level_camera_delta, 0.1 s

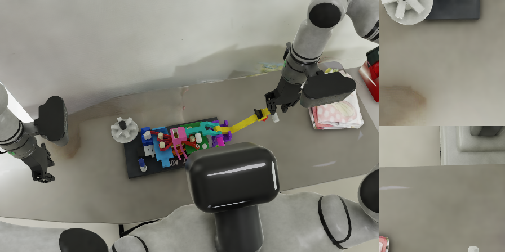R 222 684 420, 0 100 0, -98 0 -21, 24. L -340 738 278, 0 100 0, 22 0 -98, 32. Camera 870, 0 88 48, 100 0 0

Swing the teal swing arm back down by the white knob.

R499499500500500500500 L500500500500500500499
